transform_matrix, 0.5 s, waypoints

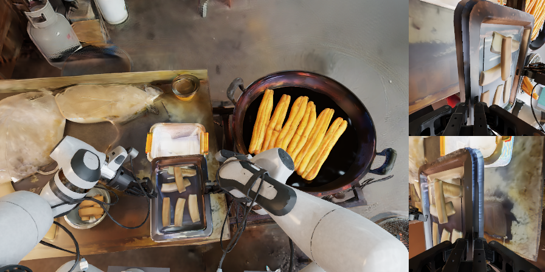R 322 -3 206, -6 61 -79, 9 -79 -61, 10. L 302 184 213, -19 -67 -72, 10 -74 66, 10. Camera 69 -6 1148, 45 2 -89, 3 -100 0
right matrix: 0.994 0.090 -0.058 0.322 0.106 -0.788 0.606 -0.003 0.009 -0.609 -0.793 0.206; gripper: 0.010
left matrix: 0.976 0.103 -0.194 0.302 -0.055 -0.743 -0.667 0.184 -0.213 0.662 -0.719 0.213; gripper: 0.010

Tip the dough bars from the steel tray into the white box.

right matrix: 0.991 -0.028 -0.133 0.353 0.059 -0.792 0.608 0.020 -0.122 -0.610 -0.783 0.206; gripper: 0.000
left matrix: 0.937 0.126 -0.326 0.344 -0.126 -0.748 -0.651 0.209 -0.326 0.651 -0.686 0.208; gripper: 0.000
